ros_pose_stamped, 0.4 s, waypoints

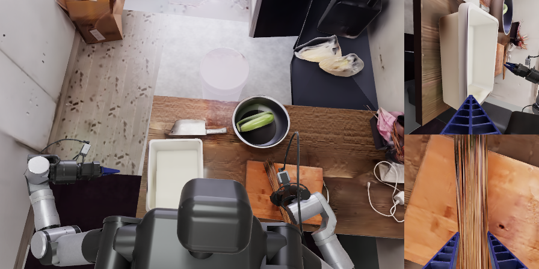R 220 -322 91, 36 11 -92, 29 -96 0, 38. L 260 346 185, 22 -84 -50, 9 -50 86, 0. Camera 24 0 1335, 33 1 -94, 5 -100 0
right_pose: {position: {x: 0.2197, y: -0.3219, z: 0.0905}, orientation: {x: -0.970, y: -0.146, z: -0.192, w: 0.028}}
right_gripper: {position: 0.0383}
left_pose: {position: {x: 0.2597, y: 0.3458, z: 0.1851}, orientation: {x: 0.861, y: 0.093, z: 0.074, w: 0.494}}
left_gripper: {position: 0.0000}

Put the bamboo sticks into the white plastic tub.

right_pose: {position: {x: 0.2680, y: -0.1946, z: 0.1486}, orientation: {x: -0.959, y: -0.205, z: -0.178, w: 0.081}}
right_gripper: {position: 0.0000}
left_pose: {position: {x: 0.2597, y: 0.3457, z: 0.1851}, orientation: {x: 0.861, y: 0.092, z: 0.074, w: 0.494}}
